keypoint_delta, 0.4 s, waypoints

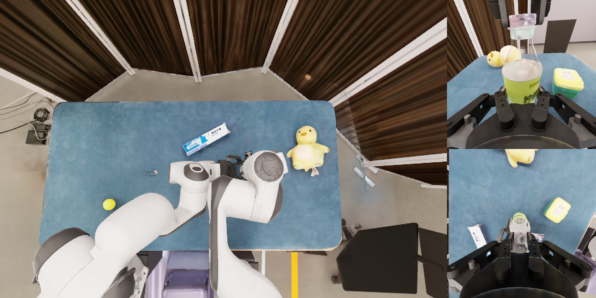R 110 822 22, 0 100 0, 25 0 -97, 26. L 109 949 26, 92 40 4, 2 4 -100, 55. Camera 1048, 1 99 13, 100 -1 0

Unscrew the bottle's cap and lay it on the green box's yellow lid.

R498500504491499462506500539 L500500500499498540501502460
